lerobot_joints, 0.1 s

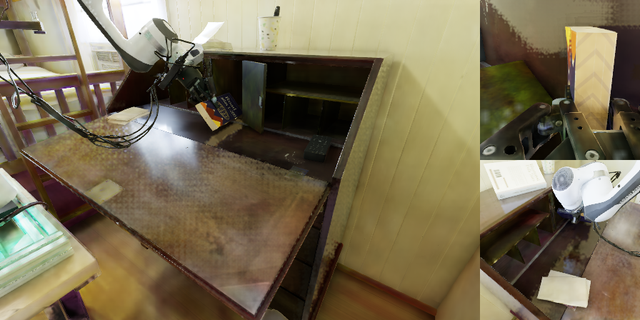R joints 27 34 -31 -110 -41 138 28, 635 -138 62, 9 -67 -74, -7 74 -67, 28. Camera -6 -693 294, 73 50 -47, 56 -83 0
{"j1.pos": 27.1, "j2.pos": 34.2, "j3.pos": -31.0, "j4.pos": -110.1, "j5.pos": -40.8, "j6.pos": 138.4, "j7.pos": 28.3, "grip.pos": 31}

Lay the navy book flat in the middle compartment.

{"j1.pos": 26.6, "j2.pos": 33.9, "j3.pos": -30.7, "j4.pos": -109.9, "j5.pos": -39.5, "j6.pos": 136.9, "j7.pos": 26.4, "grip.pos": 0}
